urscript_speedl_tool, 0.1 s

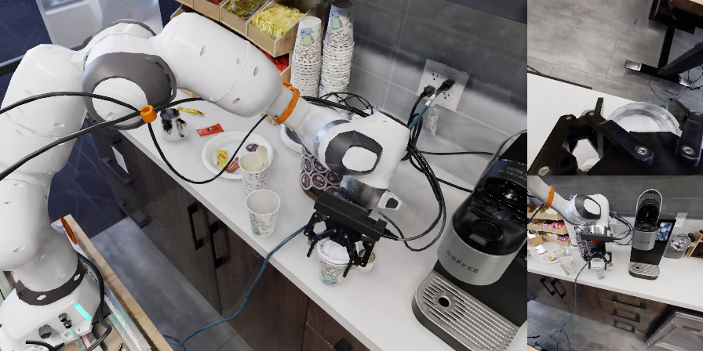R 138 757 511, -31 88 -35, -84 -9 53, 83. Camera 863, 0 69 72, 100 0 0

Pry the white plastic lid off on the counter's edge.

speedl(in_tool([0.004, -0.003, 0.002, 0.00, 0.00, 0.00]), a=5)
rq_move(44)
